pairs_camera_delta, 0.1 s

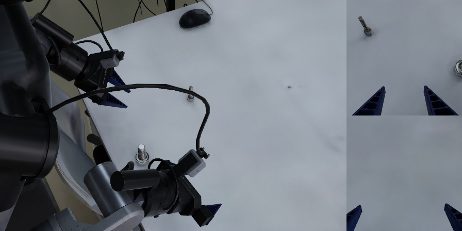R 71 167 1038, 66 0 76, 57 66 -49, 103. L -127 -48 1209, 75 45 49, -10 80 -59, 51. Camera 1038, 0 -61 -79

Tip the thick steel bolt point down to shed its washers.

L: position x=+0 y=+28 z=-20 rotation rx=+0.0 ry=+3.0 rz=+6.3 grip=-1
